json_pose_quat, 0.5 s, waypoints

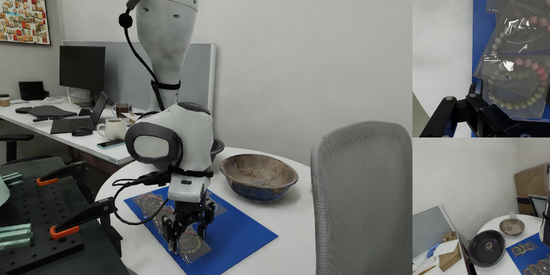R 387 -134 13, 0 0 -100, 100 -1 0, 74. Camera 82 -538 447, 62 73 -30, 77 -63 5
{"arm": {"position": [0.387, -0.134, 0.013], "rotation": [0.001, -0.711, -0.703, 0.000], "gripper": 0.074}}

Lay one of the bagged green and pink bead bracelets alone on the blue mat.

{"arm": {"position": [0.400, -0.137, 0.041], "rotation": [0.001, -0.712, -0.703, -0.001], "gripper": 0.027}}
